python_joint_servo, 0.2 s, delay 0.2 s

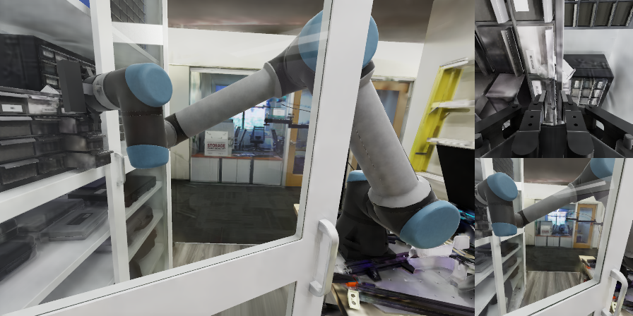R joints -174 -53 82 -203 -122 -87, 813 90 194, 90 -43 -9, 8 -4 100, 17. Camera 383 581 166, 3 -98 -20, -100 -5 5
arm.servo_j([-3.037, -0.931, 1.425, -3.539, -2.122, -1.518])
arm.gripper.move(0.017)

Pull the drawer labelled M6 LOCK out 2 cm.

arm.servo_j([-3.040, -0.910, 1.397, -3.530, -2.120, -1.518])
arm.gripper.move(0.016)
